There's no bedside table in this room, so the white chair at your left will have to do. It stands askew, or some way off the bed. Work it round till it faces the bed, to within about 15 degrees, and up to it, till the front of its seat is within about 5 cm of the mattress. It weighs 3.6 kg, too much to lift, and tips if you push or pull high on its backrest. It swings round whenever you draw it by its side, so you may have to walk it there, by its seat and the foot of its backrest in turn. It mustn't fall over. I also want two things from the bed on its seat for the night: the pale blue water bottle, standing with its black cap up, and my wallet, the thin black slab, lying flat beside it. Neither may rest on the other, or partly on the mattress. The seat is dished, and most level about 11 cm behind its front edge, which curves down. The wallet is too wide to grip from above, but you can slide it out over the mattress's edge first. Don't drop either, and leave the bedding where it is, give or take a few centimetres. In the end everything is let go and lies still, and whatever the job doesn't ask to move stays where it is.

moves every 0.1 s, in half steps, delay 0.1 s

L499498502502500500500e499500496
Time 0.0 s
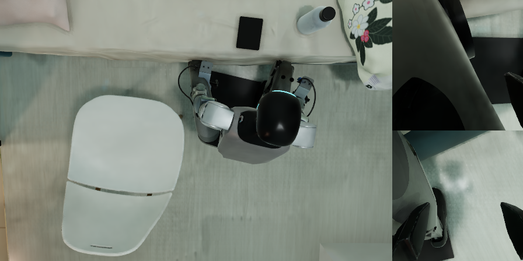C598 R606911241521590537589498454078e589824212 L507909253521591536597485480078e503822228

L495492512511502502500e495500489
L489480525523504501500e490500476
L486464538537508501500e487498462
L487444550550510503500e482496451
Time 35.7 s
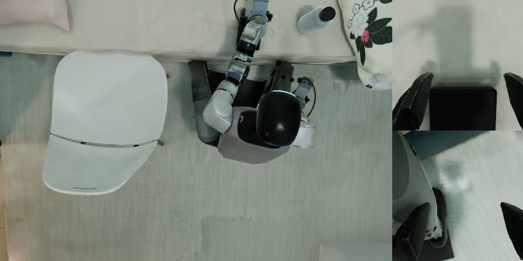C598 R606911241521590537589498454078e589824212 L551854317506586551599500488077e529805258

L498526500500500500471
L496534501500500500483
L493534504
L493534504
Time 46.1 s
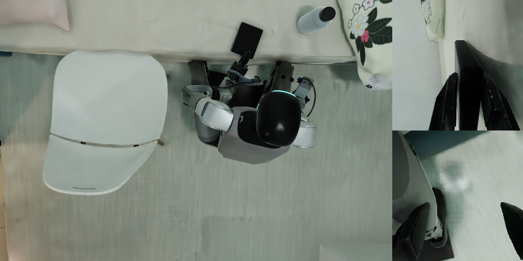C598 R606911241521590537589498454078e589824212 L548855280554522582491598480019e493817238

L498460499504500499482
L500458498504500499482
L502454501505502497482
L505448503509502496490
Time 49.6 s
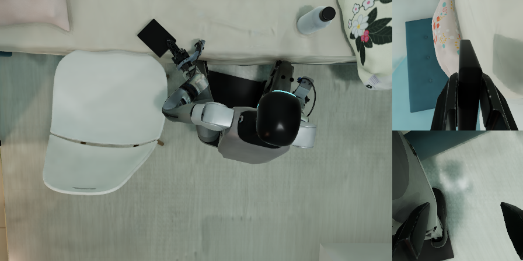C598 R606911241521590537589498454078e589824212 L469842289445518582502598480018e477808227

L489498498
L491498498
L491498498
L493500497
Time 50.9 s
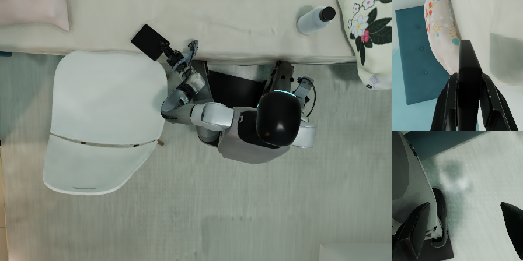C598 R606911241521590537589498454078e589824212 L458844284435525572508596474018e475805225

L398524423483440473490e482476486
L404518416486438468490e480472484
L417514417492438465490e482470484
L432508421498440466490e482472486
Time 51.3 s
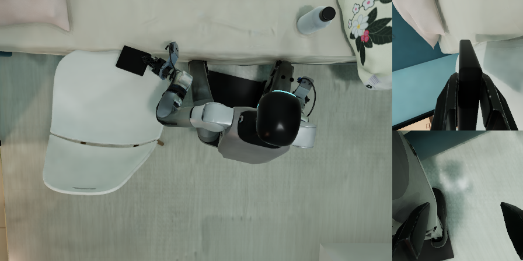C598 R606911241521590537589498454078e589824212 L441847269419542541533590472018e471801223

L449504434502446467490e485472487
L465500449507454468490e487476489
L479500464508464473490e490480492
L489500478506476482490e495488495
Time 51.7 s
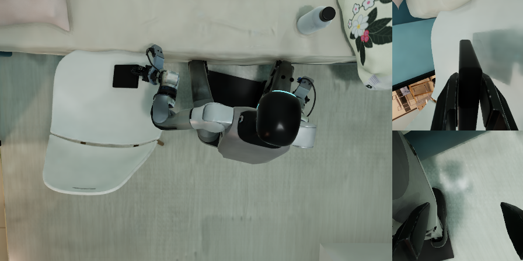C598 R606911241521590537589498454078e589824212 L434847260419555521553583485018e469797221

L494500491504488491490e498494499
L497500495
L497500497
hold
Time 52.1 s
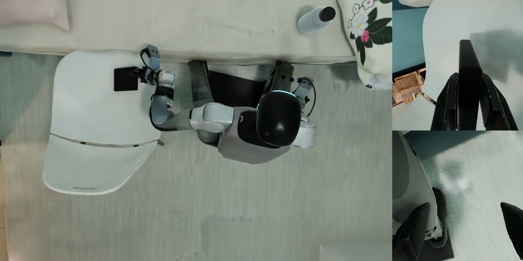C598 R606911241521590537589498454078e589824212 L433847259421559516558581491018e469796220

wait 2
L500512498
L500524498
L500526498
L505528495497502495527
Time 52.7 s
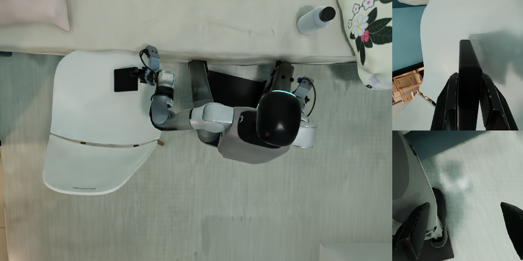C598 R606911241521590537589498454078e589824212 L433850258421559515559580492018e469796221

L511530495495502487527
L517534494496502482521
L516528496496500484500
L516526498498500484500
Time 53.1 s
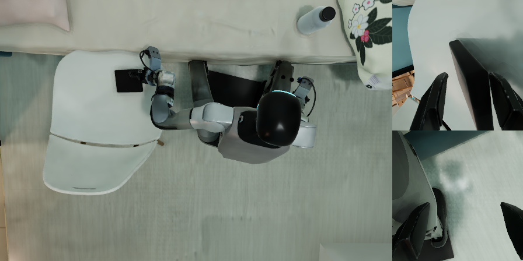C598 R606911241521590537589498454078e589824212 L435855258426566515565575490044e469797221

L517530494496500482500
L519532495495500481500
L516526496496500484500
L521516495498502490500
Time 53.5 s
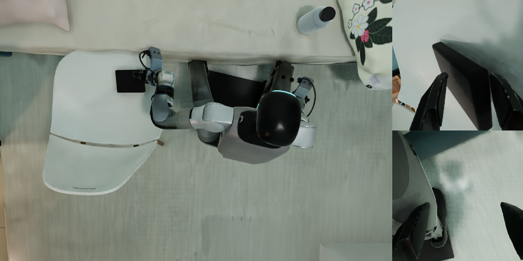C598 R606911241521590537589498454078e589824212 L437859257433573513572568489044e470797221

L529506493
L538500495
L537498491
L535498492
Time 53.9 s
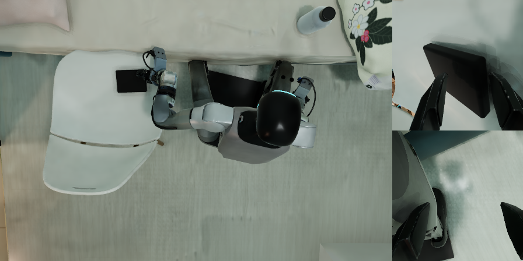C598 R606911241521590537589498454078e589824212 L442859257434574515573567489044e470799221

L533500492
L531502493
L525502494
L519490495500500498534
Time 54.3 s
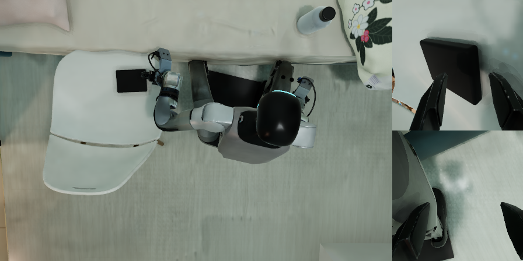C598 R606911241521590537589498454078e589824212 L446858256434574514573567488044e471800219

L518480496500500498534
L518474498499500496520
L518474496
L518472496
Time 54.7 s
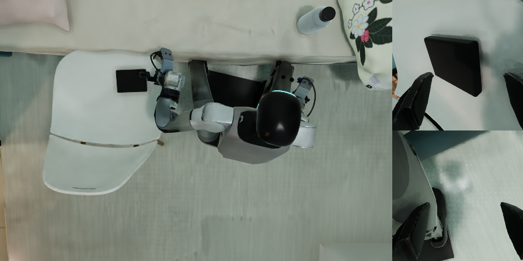C598 R606911241521590537589498454078e589824212 L448854256434573514573568489077e471799218

L517472494e488480501
L514482497e484474504
L512496497
L516508496499498494500
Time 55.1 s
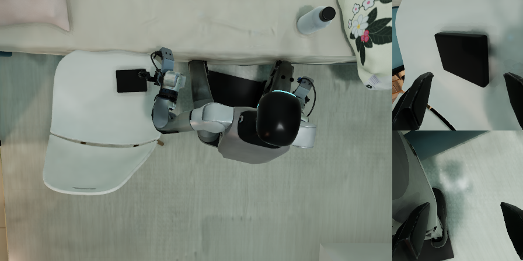C598 R606911241521590537589498454078e589824212 L449849256434574514573568489077e470797218

L507506496
L507506494
L507506494
L505506497
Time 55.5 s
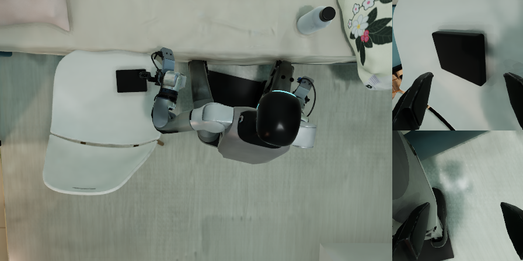C598 R606911241521590537589498454078e589824212 L449850255434574513573567489077e470797218

L504504499
hold
hold
hold
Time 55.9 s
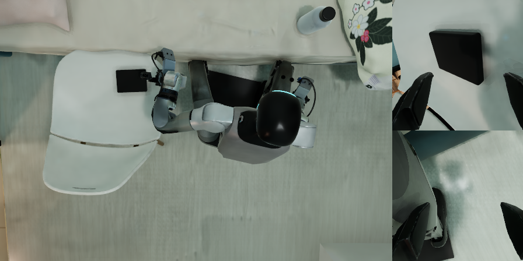C598 R606911241521590537589498454078e589824212 L450850255434574513573567488077e470798219

hold
L500498516509500502500e502506501
L499488558529496508500e513526513
L498474605551492515500e527546528
L495456627562486518500e536558541
L492448615558484521500e539550544
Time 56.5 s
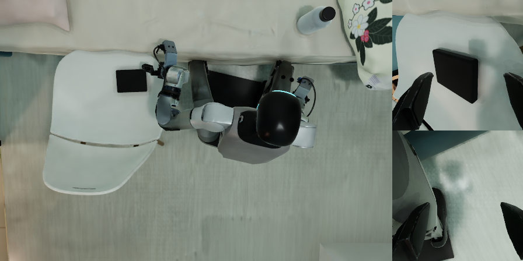C598 R606911241521590537589498454078e589824212 L452848270431567528571570507077e473803222

L491456576543486517500e530534532
L490472535523492511500e513514513
L491484512510496506500
L493490506505500503500
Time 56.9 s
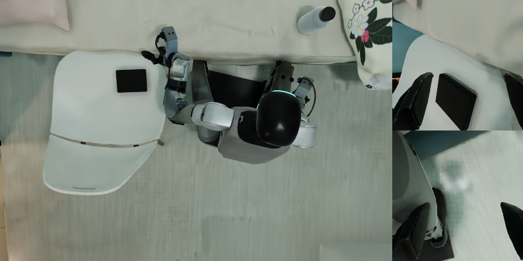C598 R606911241521590537589498454078e589824212 L451843279426558534566571523077e478809226

L495490505
L497490507
L498490509
L497492507
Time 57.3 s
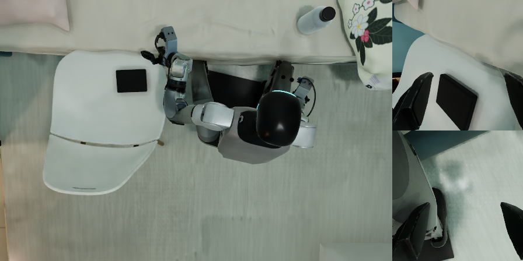C598 R606911241521590537589498454078e589824212 L451843279425557535566571524077e477809226

L499494504
hold
hold
hold
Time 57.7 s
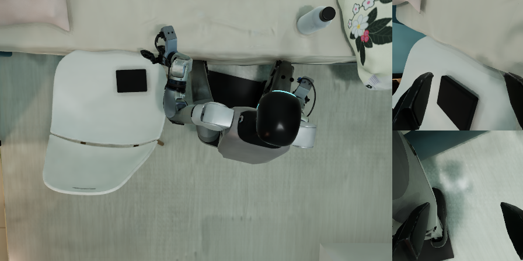C598 R606911241521590537589498454078e589824212 L451842280425556535565572525077e478809227

hold
L510506506501502498500e505504503
L542522523505508488500e515514511
L592542550511518475500e532526521
L651556575515532459500e549538532
L705552595521544450500e565542542
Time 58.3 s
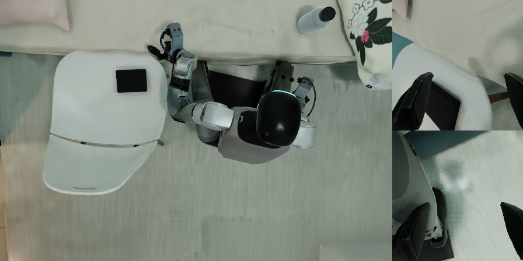C598 R606911241521590537589498454078e589824212 L465847288437563546577560523077e483812231

L757530606528556444500e582540551
L807492606535568438500e595532556
L710486561524548462500e564518536
L728454545526554461500e570510537
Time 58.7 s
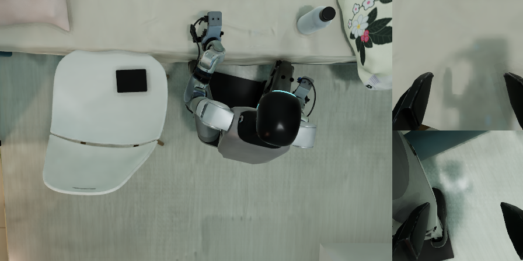C598 R606911241521590537589498454078e589824212 L505849305475567570595531505077e495818238

L783410534536568452500e588502543
L729420522530554462500e572500534
L726400490533560466500e570492529
L749364460540570462500e581484528
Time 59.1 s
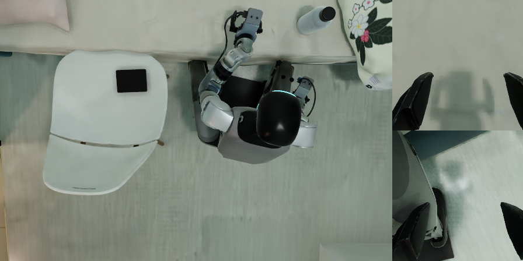C598 R606911241521590537589498454078e589824212 L546835312516552584597509476077e510818245

L696386462533556467500e565486522
L676386436532554472500e559484515
L666376420534554471500e561480514
L667366405536556471500e563476514
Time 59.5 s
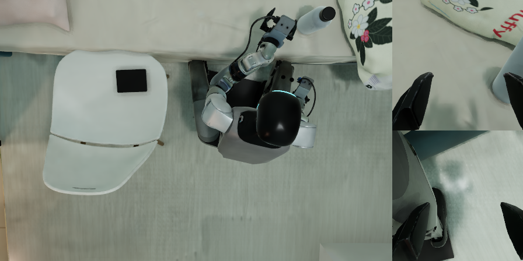C598 R606911241521590537589498454078e589824212 L581812304554525580583499444077e519816249

L609414423524540482500e541484507
L557456454514522490500e521492501
L528480473505512497500
L518486481503508497500
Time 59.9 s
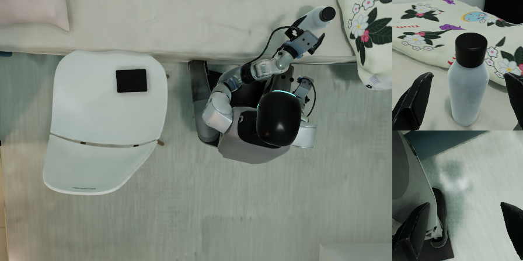C598 R606911241521590537589498454078e589824212 L593803297567514573574500433077e525813250

L516488482501508498500
L517488484501508498500
L517490484501506498500
L513494487
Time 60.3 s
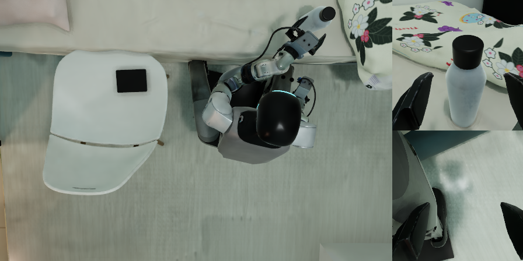C598 R606911241521590537589498454078e589824212 L594802295568513572573500431077e525813250

L508496492
L503496497
hold
hold
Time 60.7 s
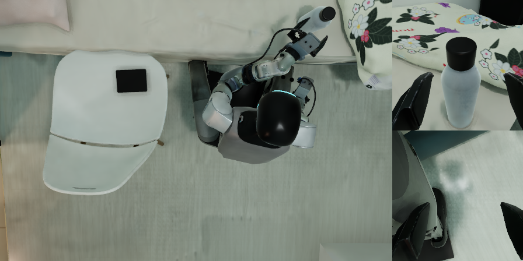C598 R606911241521590537589498454078e589824212 L595801295569512571572500430077e526813251

hold
L503500503e502498501
L511502514e508494506
L521506528e515486511
L528508541e520480514
L530510548e522476515
L528512551e524474515
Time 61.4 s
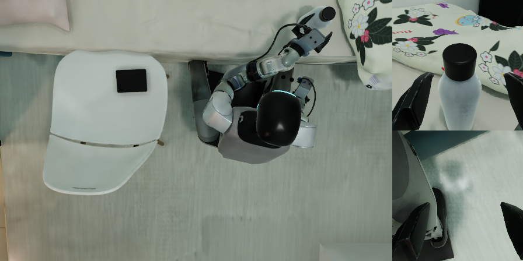C598 R606911241521590537589498454078e589824212 L600802300570512571571500430077e529810253

L524512548e522476513
L517510539e517480510
L508508527e512486505
L502504516e505494503
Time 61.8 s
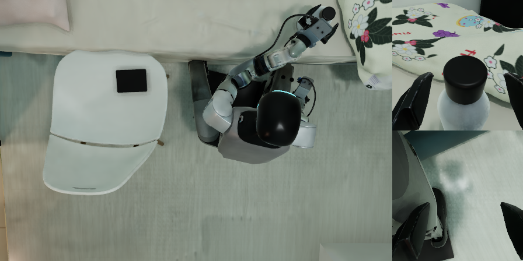C598 R606911241521590537589498454078e589824212 L604804306569513571572500430077e533806255

L500498508
L499494504
L499494502
L499494502
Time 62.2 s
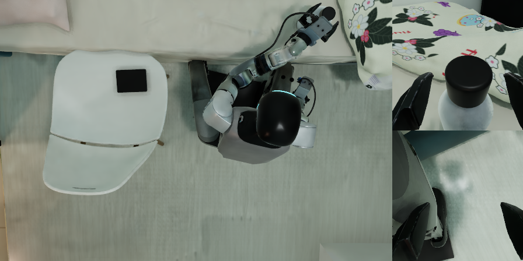C598 R606911241521590537589498454078e589824212 L604804307569513571572500430077e533806255

L499494502
L499494502
L499496502
hold
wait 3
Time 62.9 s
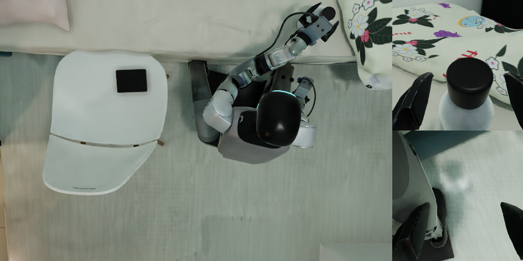C598 R606911241521590537589498454078e589824212 L604804307569512571572500431077e533806255

L500500502500500500460
L500500500500500500460
L498500500500500500460
L498502500500500500460
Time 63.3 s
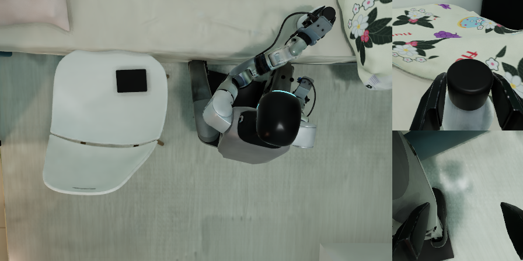C598 R606911241521590537589498454078e589824212 L604803307569512571572500431043e533806255

L500502500500500500460
L500502500500500500460
L500502500500500500460
L498490499
L495480495
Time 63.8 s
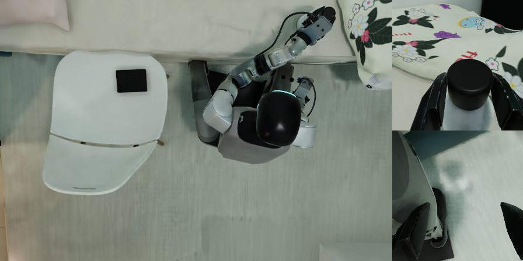C598 R606911241521590537589498454078e589824212 L604803307569512571572500430043e533806255

L492468492
L494458491
L496450491
L500452492503502493490
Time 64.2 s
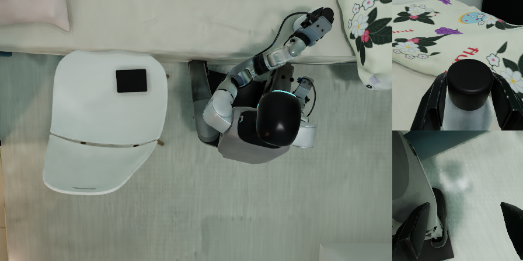C598 R606911241521590537589498454078e589824212 L602802305569516571572501430043e532806256

L501458496504502493490
L503468497504502493490
L504472499504500493490
L506472499504500493490
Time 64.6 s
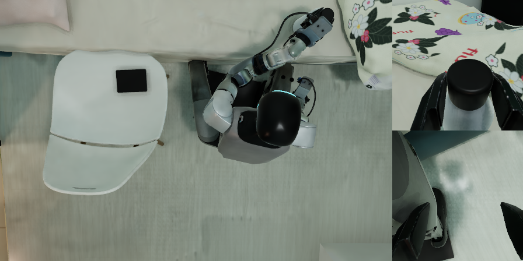C598 R606911241521590537589498454078e589824212 L602800305569517571572501430043e532805256

L506472499504500493490
L505476497503502493490
L505484497503502493490
L503490497
